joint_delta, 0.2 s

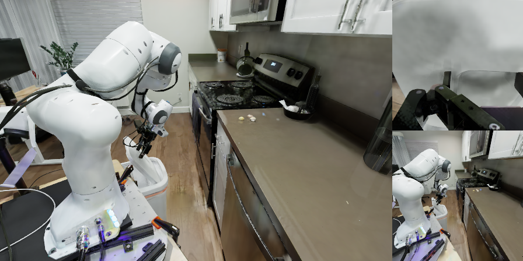R joints 21 56 25 -109 10 140 43, 276 434 -182, -55 13 -82, 22 98 1, 78. Camera -24 -484 458, 54 69 -47, 79 -62 0

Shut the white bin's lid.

R526533503490511551515501
